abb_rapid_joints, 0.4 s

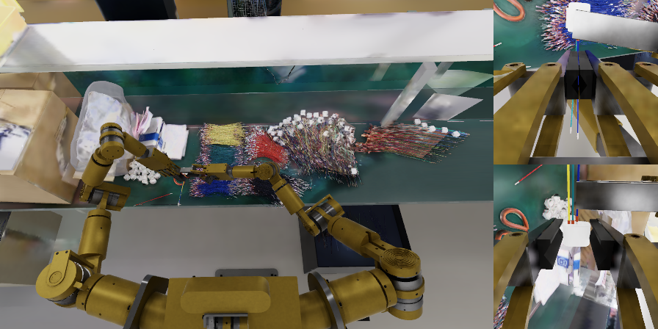R joints -49 101 74 -59 54 54 -150, 484 238 191, 19 91 -37, 2 37 93, 28. L joints 11 65 -51 -83 -82 115 -66, 452 254 201, -3 -37 -93, -4 -93 37, 1. Camera -14 -48 1226, 46 2 -89, -1 -100 -2
T_ROB_R: MoveAbsJ [-49.0,100.8,73.7,-58.5,53.7,53.8,-149.7], vmax, fine, tool0;
T_ROB_R: g_MoveTo 28.3;
T_ROB_L: MoveAbsJ [10.7,65.5,-50.6,-83.1,-81.9,115.5,-65.8], vmax, fine, tool0;
T_ROB_L: g_MoveTo 0.6;

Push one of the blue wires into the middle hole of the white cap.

T_ROB_R: MoveAbsJ [-49.1,100.9,73.6,-58.9,53.4,53.9,-149.0], vmax, fine, tool0;
T_ROB_R: g_MoveTo 0.0;
T_ROB_L: MoveAbsJ [10.4,65.7,-50.2,-82.4,-81.4,115.2,-65.3], vmax, fine, tool0;
T_ROB_L: g_MoveTo 0.0;
